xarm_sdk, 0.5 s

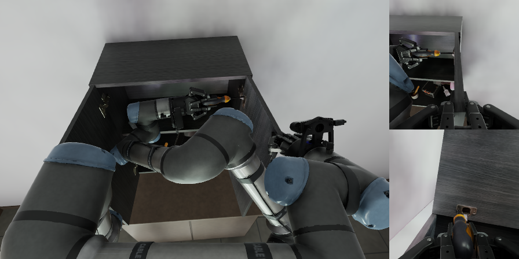R 538 -150 604, 8 -100 3, -18 -5 -98, 31. L 308 -305 670, 85 8 -53, 9 -100 0, 17. Camera -44 -53 1156, 63 -2 -78, -6 -100 -3
right.set_servo_cartesian([537.8, -150.1, 604.3, -88.1, -10.6, -175.5])
right.set_gripper_position(297)
left.set_servo_cartesian([308.4, -304.7, 669.8, 180.0, -58.2, 5.4])
left.set_gripper_position(161)

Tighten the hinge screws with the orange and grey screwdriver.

right.set_servo_cartesian([536.4, -151.2, 603.7, -88.3, 32.5, -174.2])
right.set_gripper_position(126)
left.set_servo_cartesian([308.4, -304.8, 669.9, 180.1, -58.2, 5.4])
left.set_gripper_position(41)
